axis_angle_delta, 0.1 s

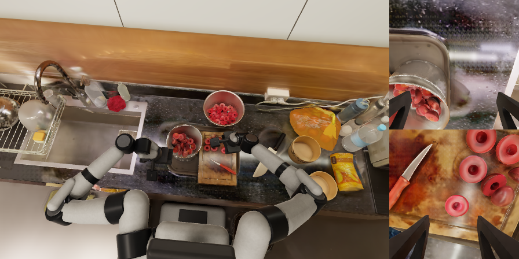R 426 -136 98, -6 20 -98, 97 25 -1, 50. L 316 175 188, 4 -2 -100, -1 100 -2, 89. Camera 54 5 1173, 39 2 -92, 8 -100 1

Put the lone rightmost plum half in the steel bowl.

right position: 0.2 0.6 -1.0; rotation: -0.43 -0.14 0.89 0.9; gripper: 5.0
